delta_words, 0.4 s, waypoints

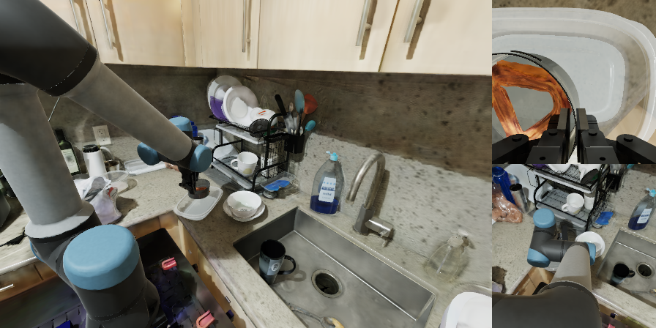R -206 457 716, 4 99 15, -26 15 -95, 5. Camera 579, 1 42 91, 100 -3 0

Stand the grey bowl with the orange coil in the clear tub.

R right 1 down 18 near 2 tipaway 0 close 5
